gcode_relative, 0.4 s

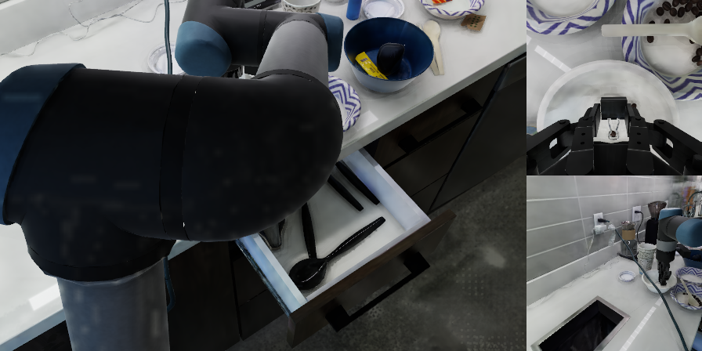R 584 234 48, -1 -1 -100, -100 5 1, 28. Camera -24 -12 811, 52 15 -84, 28 -96 0

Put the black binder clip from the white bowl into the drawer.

G91 G1 X-31.4 Y-76.6 Z25.0 A2.3 B-1.7 C0.0 S0.0
